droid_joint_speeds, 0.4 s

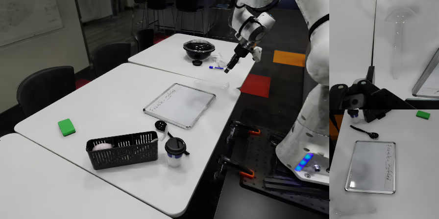R joints -40 49 -29 -98 71 134 -116, 349 -594 131, 44 1 -90, -2 100 0, 88. Camera 205 582 655, 34 -73 -59, -91 -42 0

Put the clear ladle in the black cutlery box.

[-0.01, 0.00, 0.01, 0.00, 0.00, -0.01, 0.00, 0.00]
